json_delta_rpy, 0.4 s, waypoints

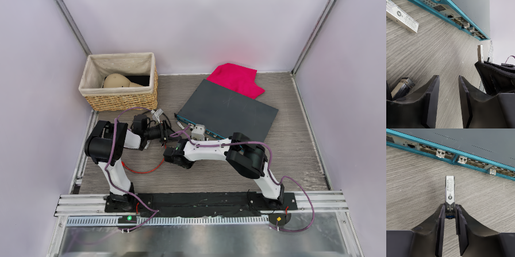R 240 -24 62, 76 -41 -51, -34 -91 23, 13. L 303 99 44, 32 -90 -30, -27 -39 88, 26. Camera -174 6 951, 50 2 -87, -1 -100 -3

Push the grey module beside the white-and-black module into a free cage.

{"right": {"position": {"x": 7.9, "y": 10.2, "z": 0.7}, "rotation": {"roll": 12.8, "pitch": -2.6, "yaw": -5.8}, "grip": 0.00}, "left": {"position": {"x": 10.6, "y": -0.6, "z": 19.0}, "rotation": {"roll": -3.7, "pitch": -9.0, "yaw": -0.7}, "grip": 0.30}}
